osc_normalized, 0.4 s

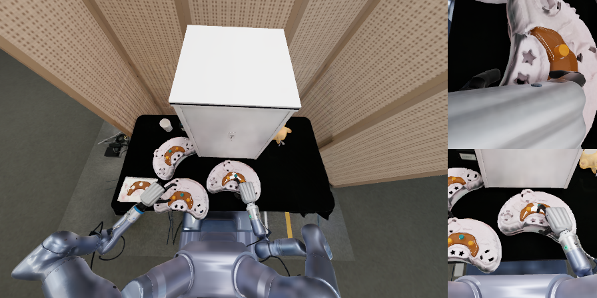R 304 -106 87, 20 54 -82, 95 8 29, 71, tips 4 91 124, -6 149 141, -14 88 86, -30 82 72, -47 87 67. L 271 250 128, 1 -58 -82, 89 -37 28, 74, tips -14 93 131, -8 153 141, 8 84 88, 24 83 75, 41 91 65. Camera 222 -24 901, 37 -1 -93, 0 -100 2

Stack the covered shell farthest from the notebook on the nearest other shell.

[0.006, -0.001, -0.057, 0.000, 0.000, 0.000, 0.44, 0.000, 0.000, 0.000, 0.000, 0.000, 0.000, 0.000, 0.000, 0.000, 0.000, 0.000, 0.000, 0.000, 0.000, 0.000, 0.000, 0.000, 0.000, 0.000, 0.000, 0.000, -0.71, 0.000, 0.000, 0.000, 0.000, 0.000, 0.000, 0.000, 0.000, 0.000, 0.000, 0.000, 0.000, 0.000, 0.000, 0.000]
